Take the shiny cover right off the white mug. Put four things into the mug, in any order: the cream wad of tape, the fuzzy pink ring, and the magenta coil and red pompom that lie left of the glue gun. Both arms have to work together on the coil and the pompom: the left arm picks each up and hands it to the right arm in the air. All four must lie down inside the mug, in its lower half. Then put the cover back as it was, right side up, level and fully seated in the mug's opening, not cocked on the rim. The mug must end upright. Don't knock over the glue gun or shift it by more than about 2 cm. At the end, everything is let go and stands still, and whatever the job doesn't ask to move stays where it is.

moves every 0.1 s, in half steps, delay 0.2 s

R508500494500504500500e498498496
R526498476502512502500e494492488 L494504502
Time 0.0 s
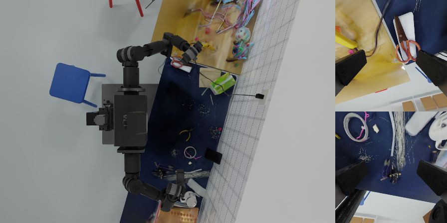C592 R529955119499600501500501400086e507927080 L545968327491600502433496426086e510937351

R550496450502524502500e488484478 L494504502
R567496422502534502500e484478470 L496502502
R573496393502540500500e478474466
R567500370498542500500e476474464
R551502356496540500500e474474466
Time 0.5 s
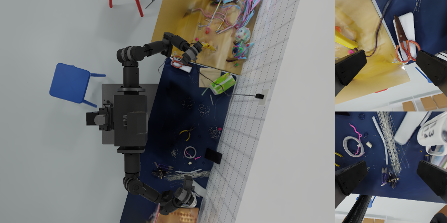C592 R542955107499600503481503402086e505924076 L545968327491600502433496426086e510937351

R531502362496534500500e476478470
R513504386496528500500e480484478
R503502430498518500500e486490486
R498502476500506502500e494496494
R496502496
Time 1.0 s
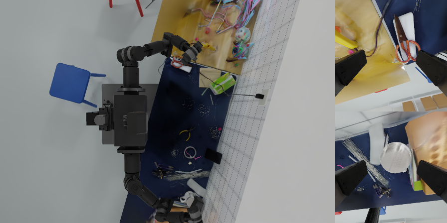C592 R552955074501600500452501412086e499919069 L545968327491600502433495426086e510937351

hold
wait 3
R498508500500510500500
R500516504500516500500
R500516504500514500500
R500516502500512500500
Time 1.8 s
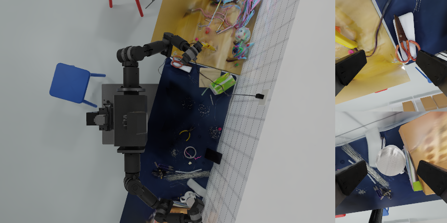C592 R553956072501600500446501416086e499919068 L545968327491600502433495426086e510937351

R500516502500512500500e504518510
R500514502500512500500e506520512
R500512504500510502500
R500510502
R498510500
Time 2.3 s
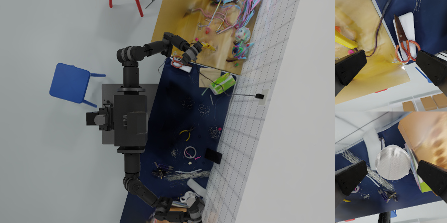C592 R553960073502600500437501422086e498922069 L545968327491600502433495426086e510937351

R498510500
R500510500
R500508500
R500506500
R498506500
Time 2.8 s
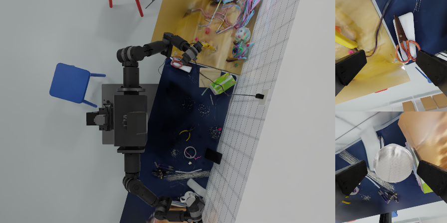C592 R553962073501600500437501423086e498924070 L545968327491600502433495426086e510937351

R500506500
R500506498e502512508
R498504500e504512508
R498506502
R500506500
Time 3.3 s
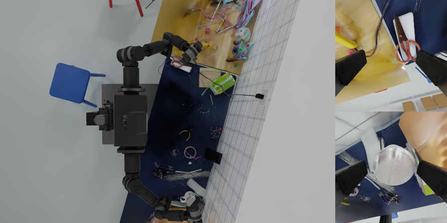C592 R553964073501600500437501423086e498925070 L545968327491600502433495426086e510937351

R500504500
R500504500
R500506500
R498506500
R498504500
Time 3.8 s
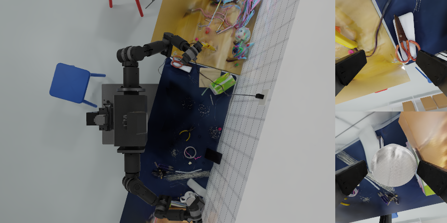C592 R553965073501600500436501423086e498926071 L545968327491600502433495426086e510937351

R500504500
hold
hold
hold
hold
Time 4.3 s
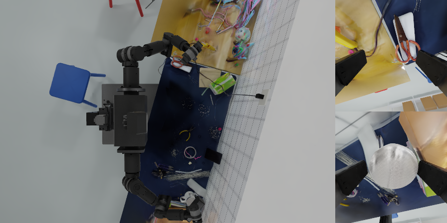C592 R553966073501600500436501423086e497926071 L545968327491600502433495426086e510937351

R500500500500500500478
R500500498500500500478
R500500500500500500492
R500500500500500500495
R500500500500500500495
R500500500500500500495
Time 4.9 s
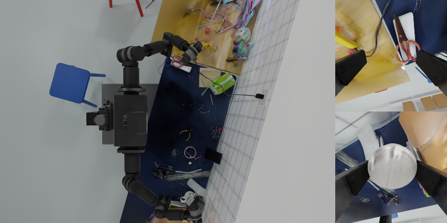C592 R553966073501600500437501423070e498925071 L545968327491600502433495426086e510937351

R500500500500500500505
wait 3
R502472500e512488502
R502418500e534462506
R500408500e536456506
R502454500e516478504
R500490500
hold
hold
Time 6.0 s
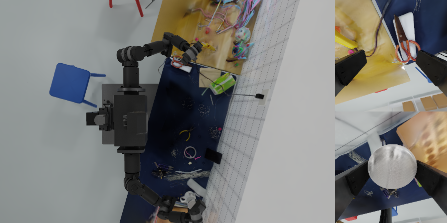C592 R553952073502600500437501423070e504920073 L545968327491600502433495426086e510937351

hold
R504506514498496500500e504504506
R516522556494488502500e518514524
R525544612488476504500e534526546
R521564666486462504500e543538570
R500580710488450504500e545550592
R466586742494444504500e539556608
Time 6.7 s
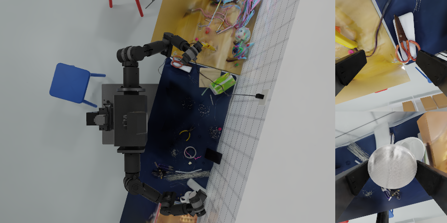C592 R557959090500600494447494416070e507924080 L545968327491600502433495426086e510937351

R426580755500440504500e529558618
R392568747506440502500e515556622
R366550721512444502500e501550616
R363530679514452504500e493540600
R385516627512464504500e489528578
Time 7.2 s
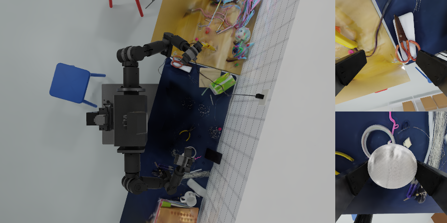C592 R536980160502600494500494400070e515938109 L545968327491600502433495426086e510937351

R427506571508478502500e492516544
R472502526504492500500e496506516
R494500504
hold
hold
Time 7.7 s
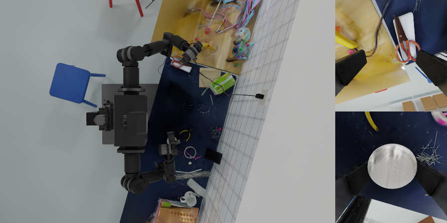C592 R519982178500600500518500402070e514943123 L545968327491600502433495426086e510937351

hold
R500510500
R500518500
R500518500
R500514500
R500514500
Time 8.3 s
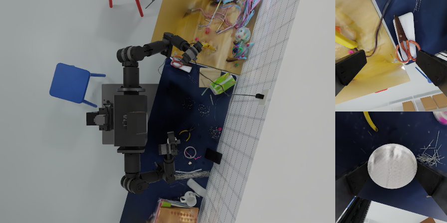C592 R519984178501600501518500402070e513944122 L545968327491600502433495426086e510937351

R500514500
R500512500e486514504
R500510500e486516506
R500508500
R500508500
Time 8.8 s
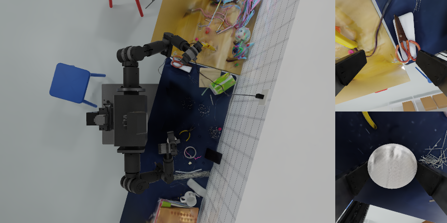C592 R519988178501600501519501402070e511947121 L545968327491600502433495426086e510937351

R500508500
R500508500
R500506500
R500504500
R500504500e488512506
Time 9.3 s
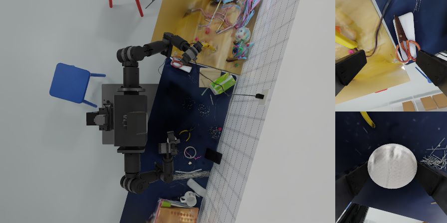C592 R519990178501600501518501402070e509948121 L545968327491600502433495426086e510937351

R500506500e486514508
R498506500
R500504500
R500504500
R500504500
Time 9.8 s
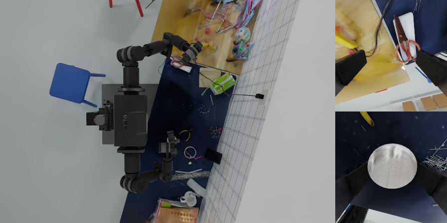C592 R519991178501600501518501402070e508950122 L545968327491600502433495426086e510937351

R500504500
R500504500
R500504500e488510506
R500506500e488512506
hold
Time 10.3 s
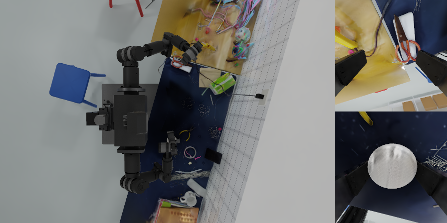C592 R519992178501600501519501402070e507950121 L545968327491600502433495426086e510937351

hold
hold
hold
R500500500500500500514
R500500500500500500513
hold
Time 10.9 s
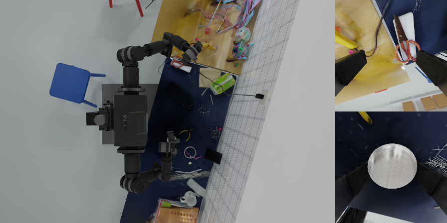C592 R519993178501600501518501402078e506952122 L545968327491600502433495426086e510937351

hold
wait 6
R500472502e510492512
R500424502e528476532
R500418500e532472536
R500460500e516486518
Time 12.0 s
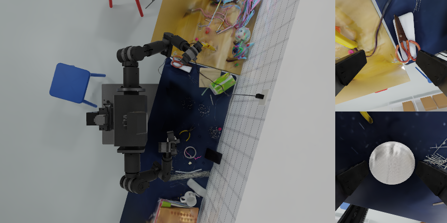C592 R518989178500600500518500402083e506951123 L545968327491600502433495426086e510937351

R502494500
hold
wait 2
R516504486500514502500e502498486
R556516448498550504500e506492448
R601524399496590504500e507484408
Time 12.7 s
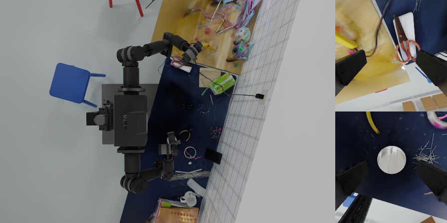C592 R520981177500600501515501401083e510946123 L545968327491600502433495426086e510937351

R627522357496616500500e501476386
R629512335498620498500e491470382
R605500345500602494500e487470400
R565496392500566494500e486480436
R524498456502524498500e494492476
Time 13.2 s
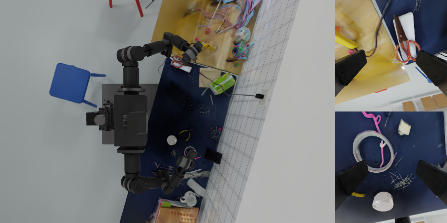C592 R550986140500600500425499434083e510942102 L545968327491600502433495426086e510937351

R504500492
hold
hold
hold
R500508502500500500460
R500518502500500500460
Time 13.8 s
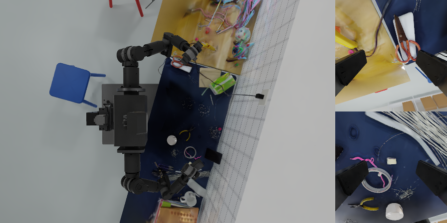C592 R553985135501600500418501442083e508940096 L545968327491600502433495426086e510937351

R500512500500500500481
R498510500500500500494
R498516502
R498514502
R498512500
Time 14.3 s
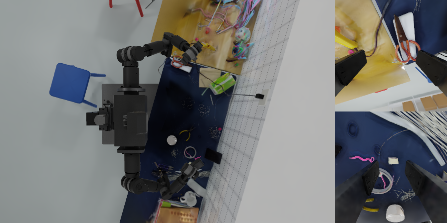C592 R553988136501600501419502442043e508941096 L545968327491600502433495426086e510937351

R500512500
R500512502
R500510502
R500508500
R500508500
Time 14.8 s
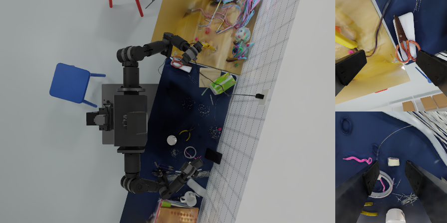C592 R553991136501600501419502442043e506943096 L545968327491600502433495426086e510937351

R500508500
R500508500
R498508500
R500506500
R500504500
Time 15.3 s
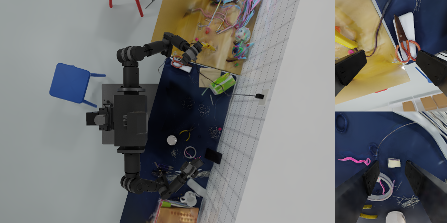C592 R553993136501600501419502442043e506943096 L545968327491600502433495426086e510937351

R500504500
R500506500
R500506500
R500504500
R500504500
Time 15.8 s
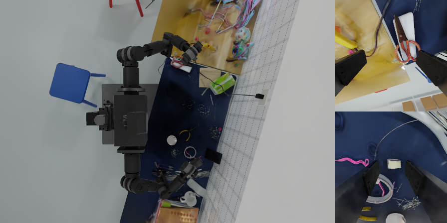C592 R553994136501600501419502442043e505944096 L545968327491600502433495426086e510937351

R500504500
R500504500
R500506498
R500506500
hold
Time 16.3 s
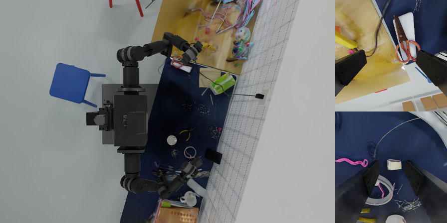C592 R553995136501600501419502442043e505944096 L545968327491600502433495426086e510937351

hold
hold
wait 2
R500500500500500500466
R500500498500500500466
R500500500500500500488
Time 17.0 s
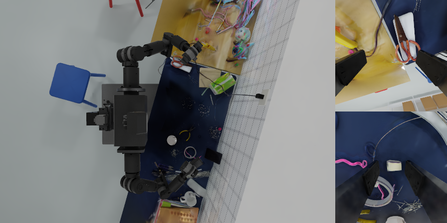C592 R553996136501600501419502442032e505944096 L545968327491600502433495426086e510937351

R500500500500500500494
R500500500500500500494
R500500500500500500494
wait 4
R508464456496496500490e508480482
R517378364490486504490e520432440
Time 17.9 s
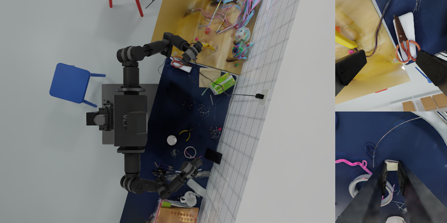C592 R553996136501600501419502442015e505941093 L545968327491600502433495426086e510937351

R505314314490480504490e521398414
R491342356496486500490e507416428
R492430438e498464470
R498486488
hold
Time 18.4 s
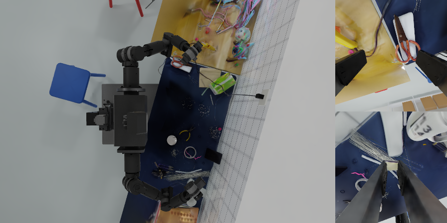C592 R553965104500600495426496432015e507928081 L545968327491600502433495426086e510937351

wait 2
R502498492e498498496
R504496470500496500490e492492486
R506490442502492502490e484484474
R507484420504490502490e478476464
R503480410504490498490e470474460
